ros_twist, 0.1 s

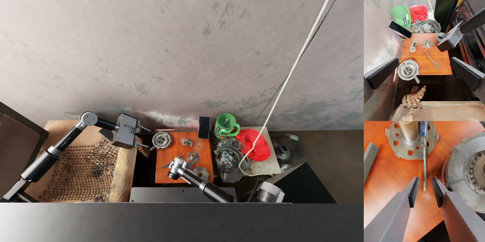R 398 -32 23, 33 -26 -91, -61 -80 1, 21. L 496 188 266, 1 -71 -70, -100 -1 0, 82. Base. Camera 146 0 1011, 52 1 -85, 0 -100 -1

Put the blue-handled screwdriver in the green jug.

right_twist: {linear: {x: -0.002, y: 0.001, z: -0.013}, angular: {x: 0.00, y: 0.00, z: 0.00}}
right_gripper: {position: 0.022}
left_twist: {linear: {x: 0.000, y: 0.000, z: 0.000}, angular: {x: 0.00, y: 0.00, z: 0.00}}
left_gripper: {position: 0.082}
cmd_vel: {linear: {x: 0.000, y: 0.000}, angular: {z: 0.00}}
